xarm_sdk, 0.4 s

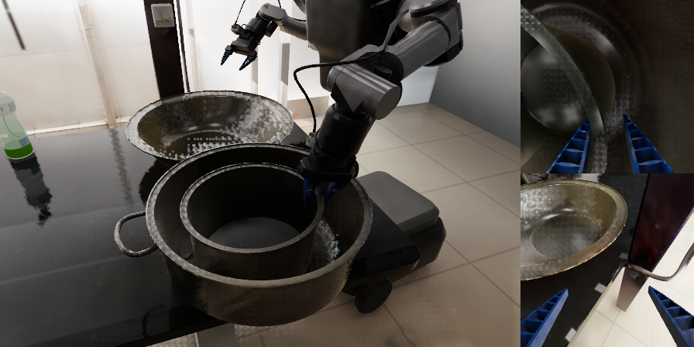R 244 -415 196, 75 31 -59, 39 -92 2, 101. L 443 462 133, 14 -17 -97, -95 26 -18, 37. Camera 857 947 613, -41 -73 -54, -88 48 1
right.set_servo_cartesian([244.1, -415.2, 196.3, 178.5, -54.2, 24.4])
right.set_gripper_position(850)
left.set_servo_cartesian([442.7, 462.0, 133.1, -169.4, -7.4, -106.4])
left.set_gripper_position(313)

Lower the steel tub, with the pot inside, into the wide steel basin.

left.set_servo_cartesian([407.4, 457.6, 200.1, -171.4, -8.6, -100.6])
left.set_gripper_position(328)
